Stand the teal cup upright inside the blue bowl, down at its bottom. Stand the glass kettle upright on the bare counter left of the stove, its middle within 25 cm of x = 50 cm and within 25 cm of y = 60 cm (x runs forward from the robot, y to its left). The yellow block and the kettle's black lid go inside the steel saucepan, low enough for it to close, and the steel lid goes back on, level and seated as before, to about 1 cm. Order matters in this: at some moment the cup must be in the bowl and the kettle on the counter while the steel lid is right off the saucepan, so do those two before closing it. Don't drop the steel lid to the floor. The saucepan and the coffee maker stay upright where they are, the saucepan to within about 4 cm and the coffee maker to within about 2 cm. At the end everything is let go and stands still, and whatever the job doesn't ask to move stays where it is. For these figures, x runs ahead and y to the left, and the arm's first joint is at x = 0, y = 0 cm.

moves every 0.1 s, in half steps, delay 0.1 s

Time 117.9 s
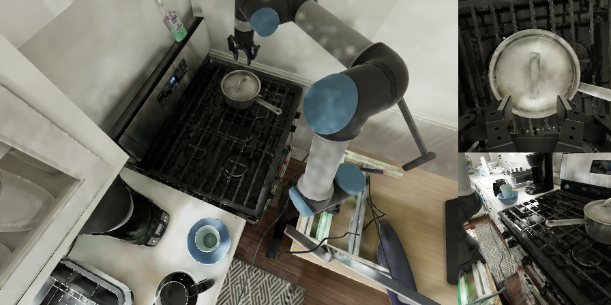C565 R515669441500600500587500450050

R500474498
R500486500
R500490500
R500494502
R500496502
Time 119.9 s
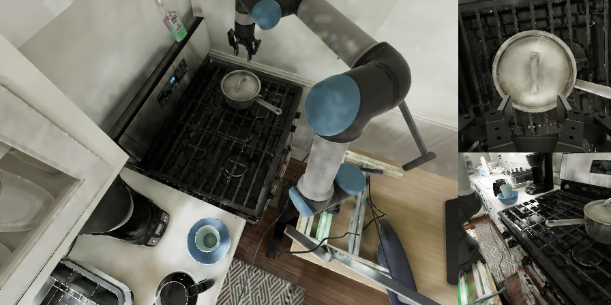C565 R515666441500600501587500450050

done
